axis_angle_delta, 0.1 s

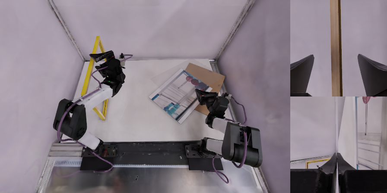R 344 -303 142, 97 9 -21, -20 -11 -97, 1. L 422 303 329, 75 66 1, 0 2 -100, 85. Camera -120 10 856, 51 3 -86, 1 -100 -3

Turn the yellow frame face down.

right position: 0.0 0.0 0.0; rotation: -0.39 -0.92 -0.11 0.1; gripper: 0.0
left position: -0.3 0.1 0.3; rotation: -0.70 -0.66 0.26 1.1; gripper: 8.6
